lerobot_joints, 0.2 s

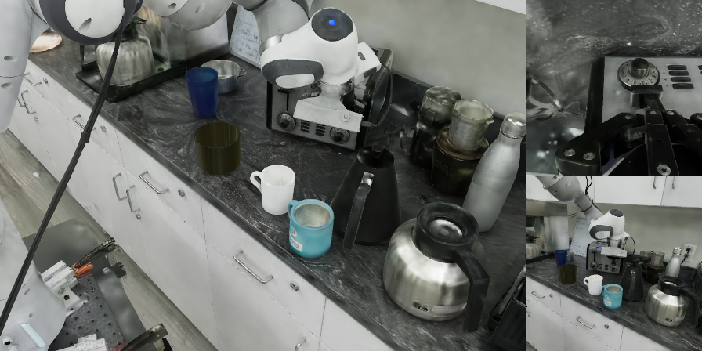R joints 2 31 -2 -101 42 151 -68, 756 25 310, 41 29 -86, -55 84 2, 0. Camera 88 -651 925, 43 63 -65, 83 -56 0
{"j1.pos": 1.7, "j2.pos": 31.0, "j3.pos": -2.5, "j4.pos": -100.6, "j5.pos": 41.7, "j6.pos": 150.7, "j7.pos": -68.2, "grip.pos": 0}

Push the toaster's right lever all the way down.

{"j1.pos": 1.9, "j2.pos": 32.6, "j3.pos": -2.5, "j4.pos": -100.4, "j5.pos": 41.6, "j6.pos": 152.9, "j7.pos": -68.5, "grip.pos": 0}
